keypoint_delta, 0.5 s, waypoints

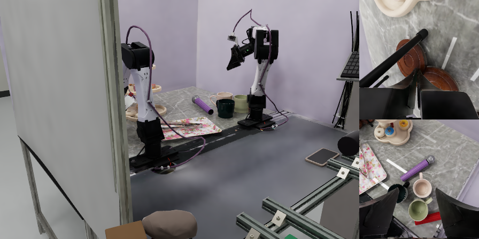R 267 325 1646, -85 47 25, 28 0 96, 86. L -337 543 1384, -9 74 66, 64 55 -53, 0. Camera 583, 0 36 93, 100 0 0

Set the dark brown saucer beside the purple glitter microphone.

R500500500499500495501500504 L498514500495497504496495504
